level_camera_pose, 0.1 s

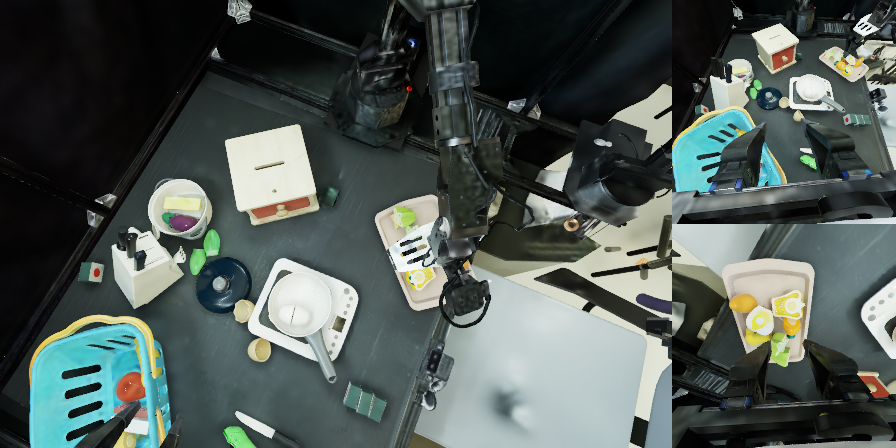R 158 618 122, 1 100 4, -94 3 -34, 47. L -232 481 -124, 22 61 77, 96 0 -27, 52. Camera 700, 0 96 27, 100 0 0
R539655281501600504406503466047 L442620219522561577596500473052

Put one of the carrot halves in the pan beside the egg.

R537653277501600501405501468047 L443622219522562575596499472052
